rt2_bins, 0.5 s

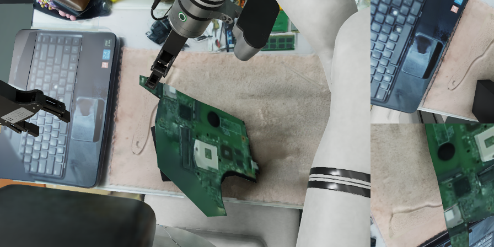R 316 22 178, -33 51 -80, -87 18 47, 50. L 211 189 230, -26 -32 -91, 37 -90 21, 62. Camera 154 -196 861, 10 23 -97, 8 -97 -22

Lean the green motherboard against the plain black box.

0 130 125 142 129 128 128 51 128 128 128 128 128 128 0
